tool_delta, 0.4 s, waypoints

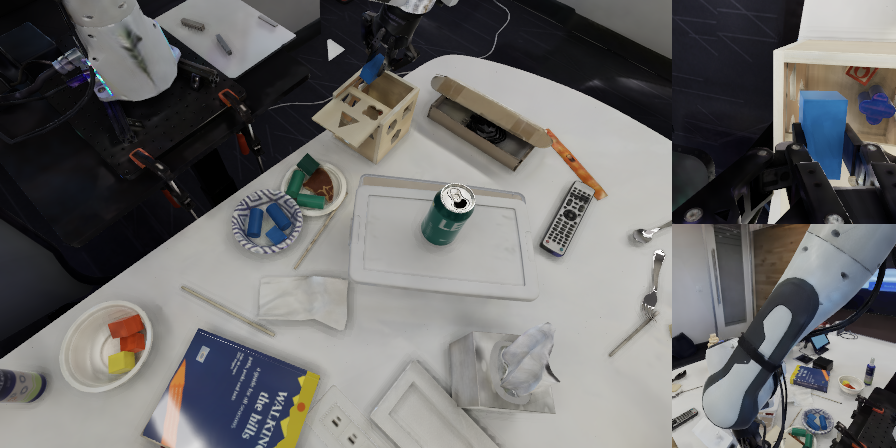R 90 538 650, -23 96 15, 74 27 -62, 30. Camera 728, 1 89 45, 100 -1 0

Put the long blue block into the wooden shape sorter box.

R513512535501503500470
